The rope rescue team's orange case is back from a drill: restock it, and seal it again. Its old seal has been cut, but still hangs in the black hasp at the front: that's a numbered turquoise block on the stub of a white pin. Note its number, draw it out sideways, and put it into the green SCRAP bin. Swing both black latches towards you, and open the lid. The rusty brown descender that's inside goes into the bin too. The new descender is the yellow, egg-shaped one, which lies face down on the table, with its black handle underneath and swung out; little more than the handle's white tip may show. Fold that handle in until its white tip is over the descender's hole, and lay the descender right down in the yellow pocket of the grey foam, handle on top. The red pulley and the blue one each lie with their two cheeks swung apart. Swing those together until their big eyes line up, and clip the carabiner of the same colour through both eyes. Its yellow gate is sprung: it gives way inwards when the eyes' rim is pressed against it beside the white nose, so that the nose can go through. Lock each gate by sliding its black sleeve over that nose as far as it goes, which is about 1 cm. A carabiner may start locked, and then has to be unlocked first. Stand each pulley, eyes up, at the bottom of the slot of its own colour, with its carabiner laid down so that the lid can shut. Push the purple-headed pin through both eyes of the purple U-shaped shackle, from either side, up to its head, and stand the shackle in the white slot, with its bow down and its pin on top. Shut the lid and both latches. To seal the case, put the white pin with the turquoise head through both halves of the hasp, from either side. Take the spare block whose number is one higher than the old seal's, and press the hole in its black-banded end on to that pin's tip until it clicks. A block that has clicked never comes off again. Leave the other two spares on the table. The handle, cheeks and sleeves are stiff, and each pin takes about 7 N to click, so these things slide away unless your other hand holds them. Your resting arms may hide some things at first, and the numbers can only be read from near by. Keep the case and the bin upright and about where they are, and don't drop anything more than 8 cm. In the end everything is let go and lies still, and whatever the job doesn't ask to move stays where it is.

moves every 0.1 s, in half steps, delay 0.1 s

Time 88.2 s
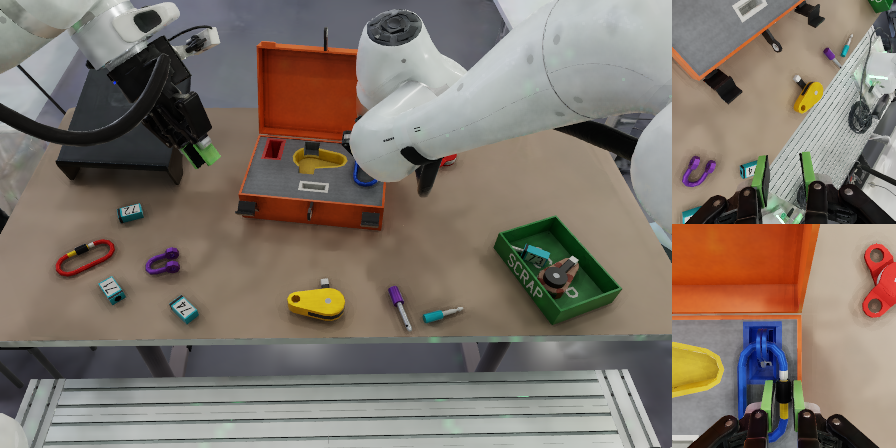C549 R518661425503595532600501490014e572549314 L452626387552580471567441455028e401540292

R503500522
R499502520
R499500514
R500500508
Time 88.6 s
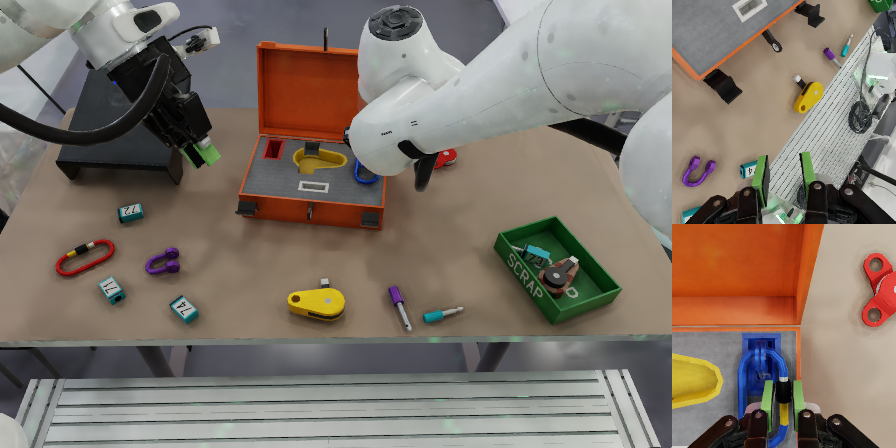C549 R518661428503595531600500490014e571550316 L452626387552580471567441455028e401540292

R498500504
R498500504
R500500504500500500514
R500500504500500500511
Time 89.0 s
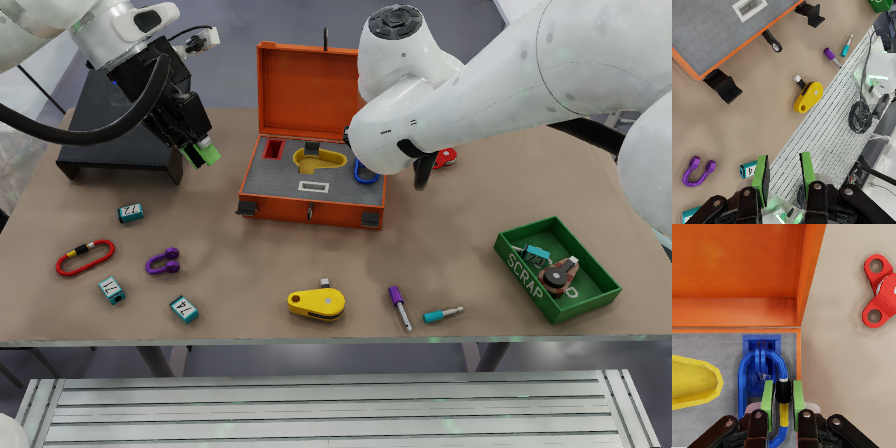C549 R518661428503595531600500490014e571550316 L452626387552580471567441455028e401540292

R500500504500500500511
hold
R498476496
R500452498
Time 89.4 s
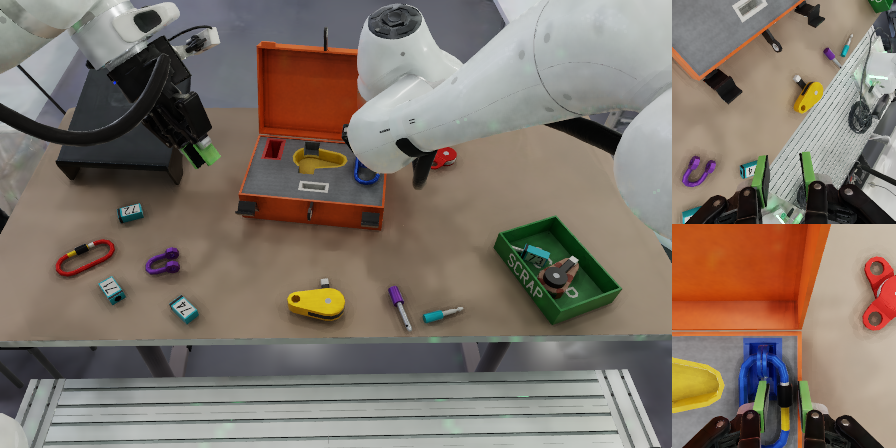C549 R518660429503595531600500490025e571550316 L452626387552580471567441455028e401540292

R502458498
R504486496
R502510500
R500504500
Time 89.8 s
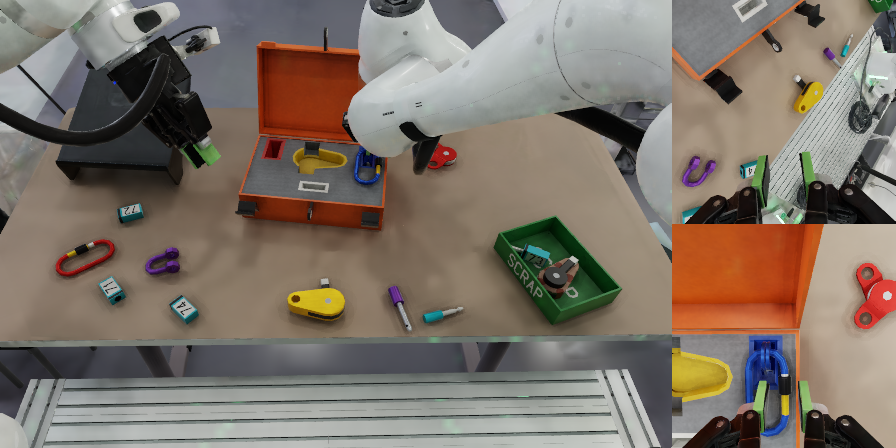C549 R518654429503595531600500490025e573549315 L452626387552580471567441455028e401540292

hold
hold
hold
hold
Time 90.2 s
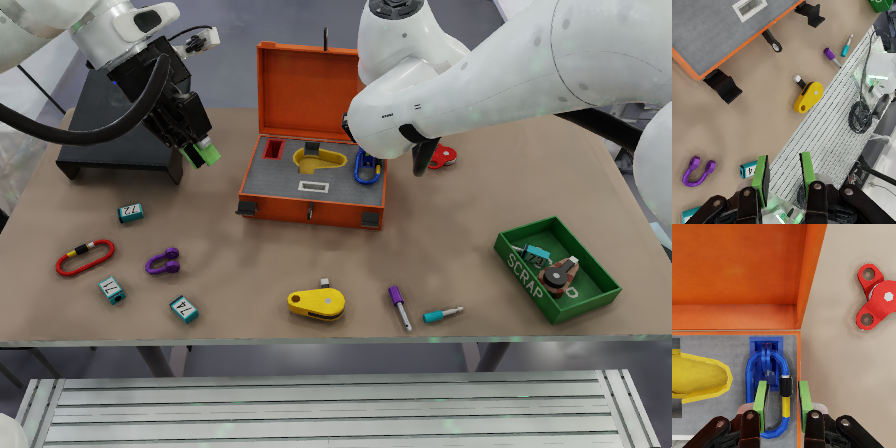C549 R518655429503595531600500490025e573549314 L452626387552580471567441455028e401540292

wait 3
R509500490498484494500
R515498483499470488500
R517496477497464486500
R517496479497464486500
R519500483497466486505
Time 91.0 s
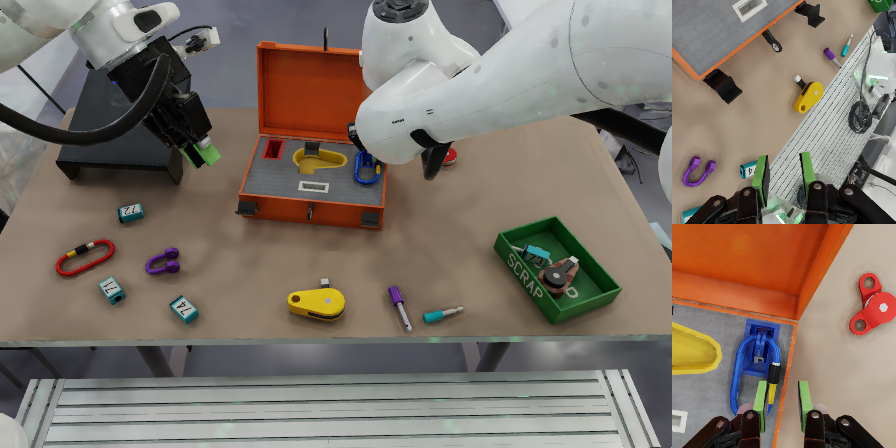C549 R521654425505595531599491512025e576547313 L452626387552580471567441455028e401540292

R521500483497466486505
R523498483497464486506
R523496485495464486500
R525498489495466486500
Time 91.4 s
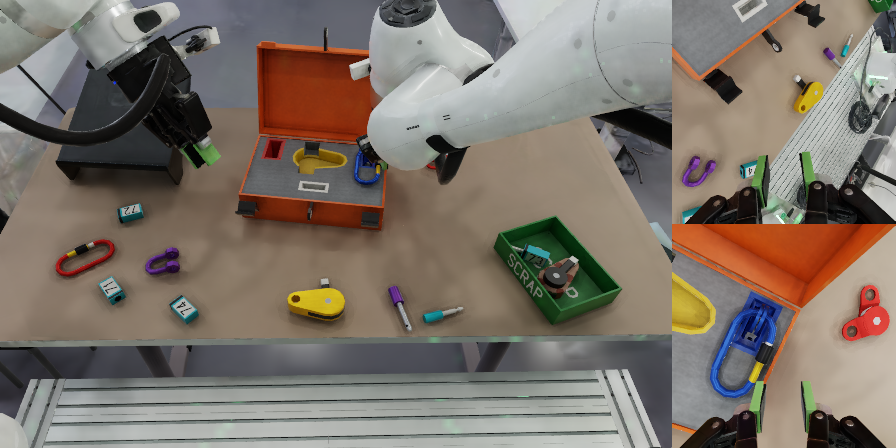C549 R525654422508595530591481538031e579545311 L452626387552580471567441455028e401540292

R524500491495464486500
R524502493497464486500
R528500495495466488500
R526500499495466488506
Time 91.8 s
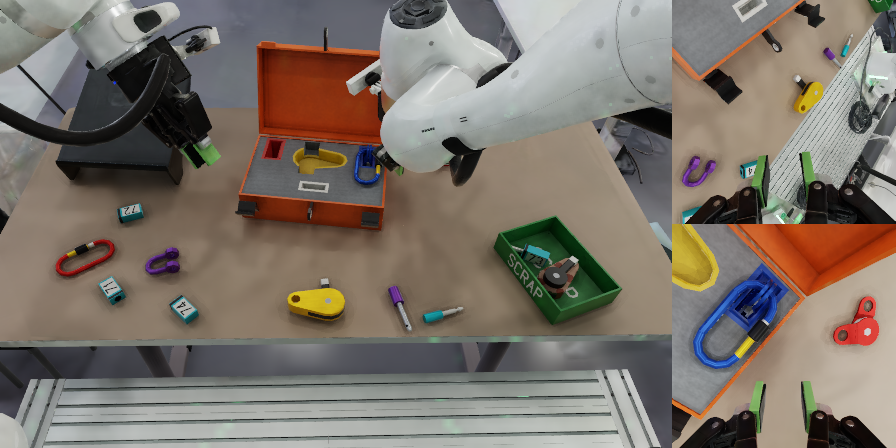C549 R532654420511595529573473563031e582544309 L452626387552580471567441455028e401540292

R526502501495464486506
R524504503495464486505
R524506505493464486500
R525504511493464488500
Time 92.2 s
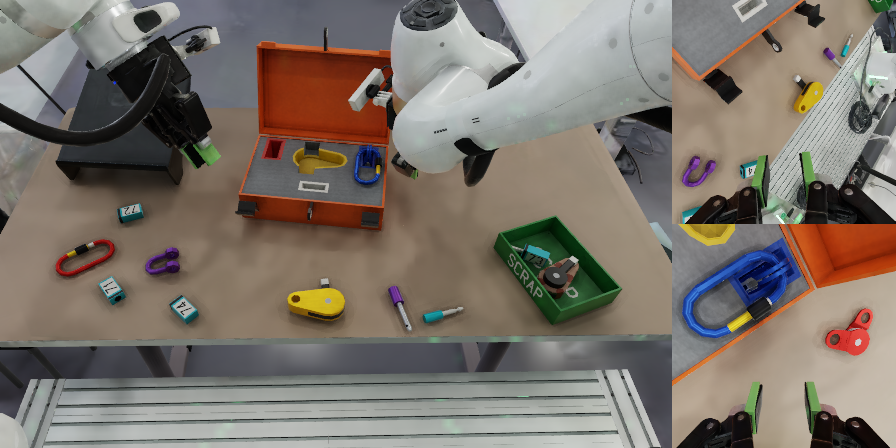C549 R537655420513595528550469581037e583543310 L452626387552580471567441455028e401540292

R521506515493466488500
R519508519493466488500
R515510521493464486500
R513510521493464488505
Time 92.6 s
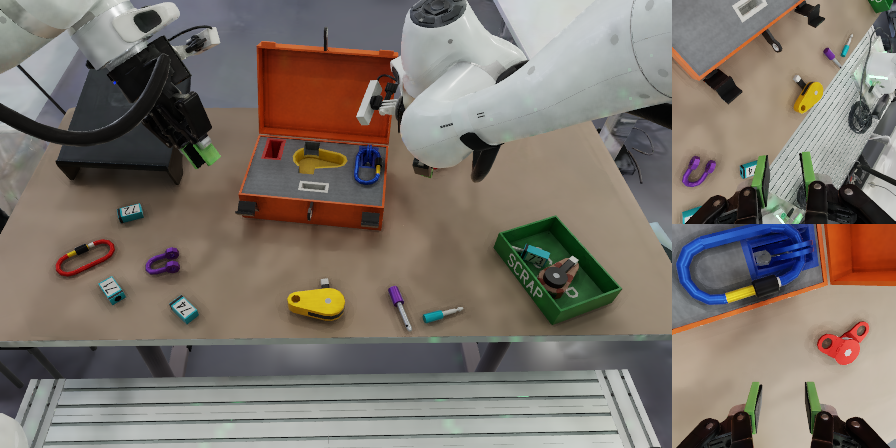C549 R542656423516595527524470592038e583544311 L452626387552580471567441455028e401540292

R513510521493466488505
R511512525493466488505
R509514526491464487500
R505514526491464487500
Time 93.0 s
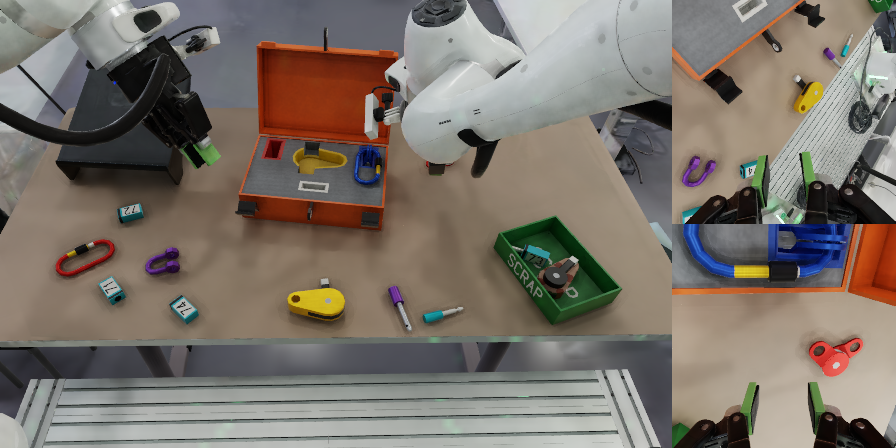C549 R545658427518595526495474596044e581546315 L452626387552580471567441455028e401540292

R505514526491466487500
R501514526491466487500
R501514526491466487500
R501514528491466487500
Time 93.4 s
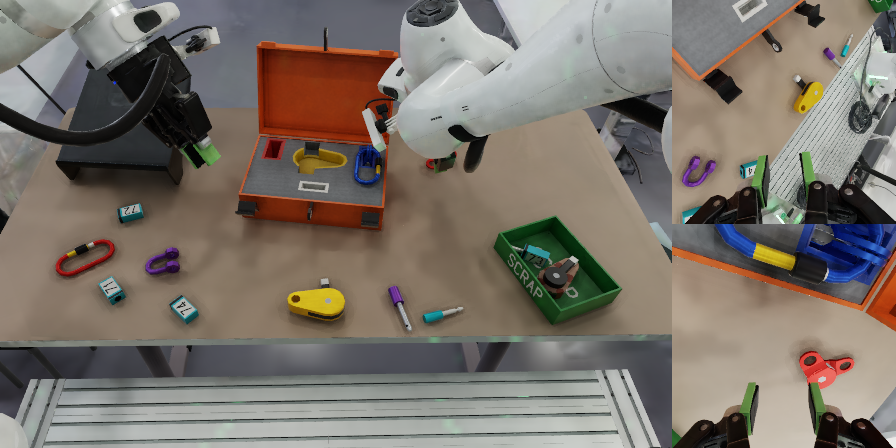C549 R546660431521595525472481594044e579548318 L452626387552580471567441455028e401540292

R499514526491464487500
R497514524491468487500
R495514520492474492500
R497510518492478494500
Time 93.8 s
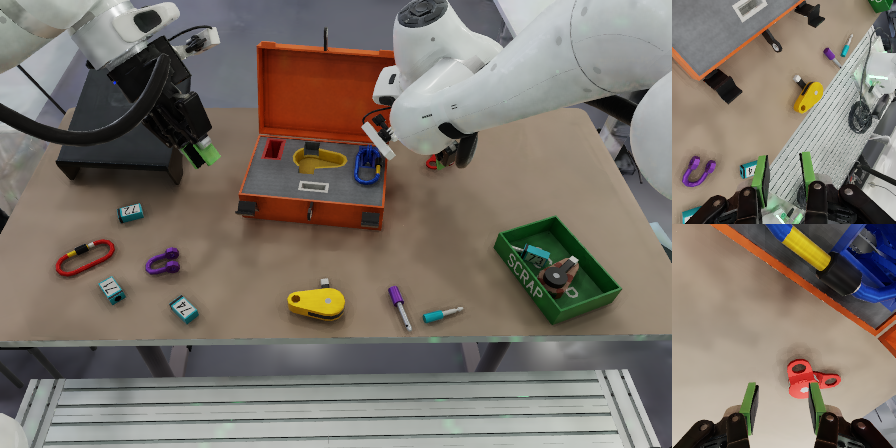C549 R546663436523594524446492584044e577551323 L452626387552580471567441455028e401540292

R497506512496488496500
R497506510496490496500
R493508510494484496500
R495510516494482494500
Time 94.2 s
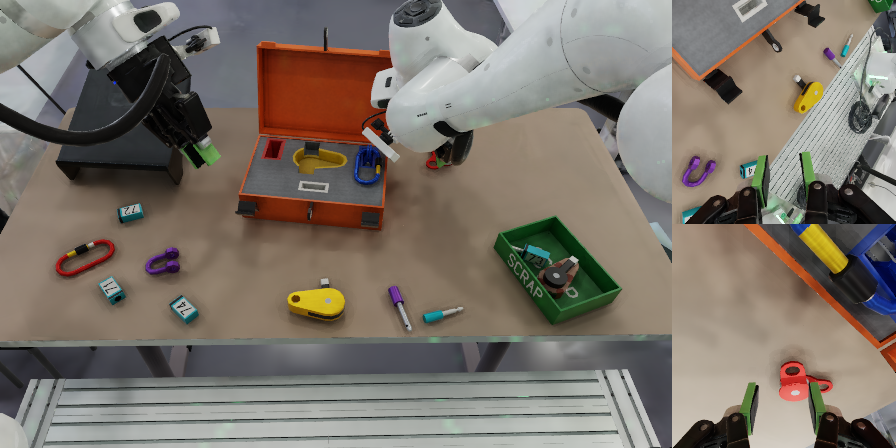C549 R545664438524594524437497578044e576553325 L452626387552580471567441455028e401540292

R497510516494484494500
R496506508496490498500
R496502504
hold
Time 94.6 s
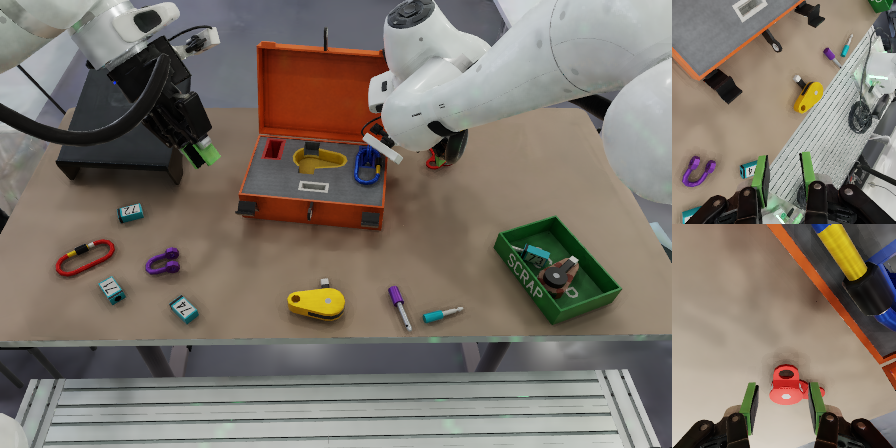C549 R545665440525594524431500573044e575554327 L452626387552580471567441455028e401540292

hold
hold
hold
hold
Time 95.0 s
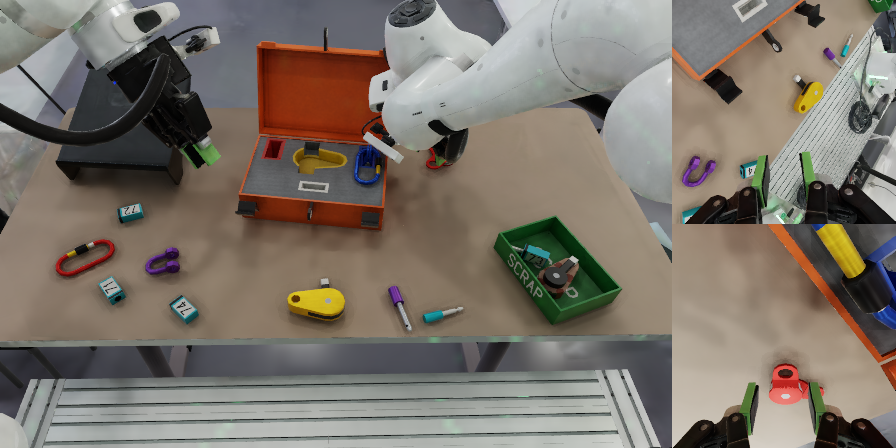C549 R545665440525594523431500573044e575554327 L452626387552580471567441455028e401540292

hold
hold
R504518506
R507530510
R507534512
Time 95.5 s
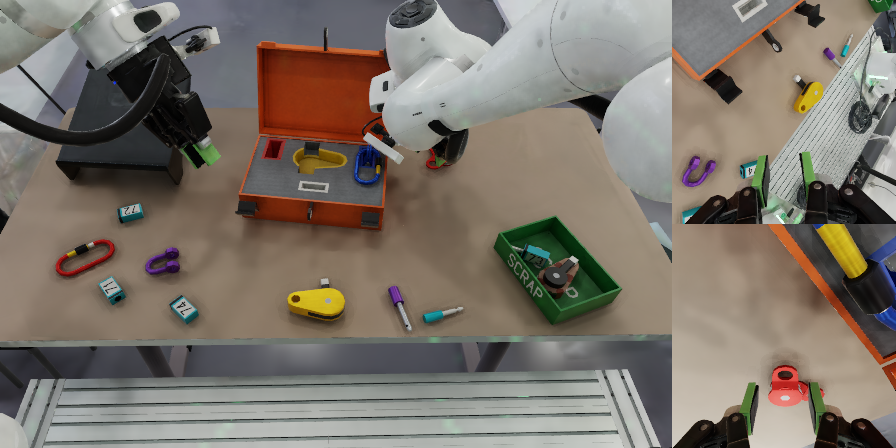C549 R546669441525594523431500573044e575555328 L452626387552580471567441455028e401540292

R504524508
R502516504
R504514504
R504514504
